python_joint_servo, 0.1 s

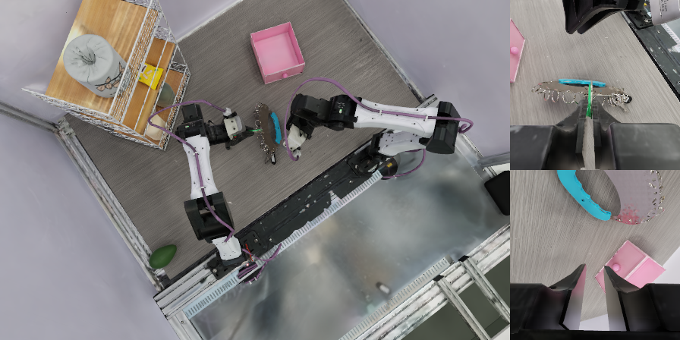R joints 40 76 58 -45 0 -76, 262 -127 131, 34 30 -89, 82 37 44, 26. L joints -20 114 90 -66 75 87, 296 29 158, -35 -90 -27, -94 35 5, 3. Camera 90 154 1181, 9 -6 -99, -58 -81 0
right.servo_j([0.700, 1.332, 1.019, -0.782, -0.009, -1.323])
right.gripper.move(0.026)
left.servo_j([-0.355, 1.992, 1.568, -1.153, 1.303, 1.524])
left.gripper.move(0.003)

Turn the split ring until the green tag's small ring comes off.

right.servo_j([0.706, 1.238, 0.922, -0.618, -0.017, -1.075])
left.servo_j([-0.380, 1.949, 1.588, -1.079, 1.320, 1.421])
left.gripper.move(0.000)
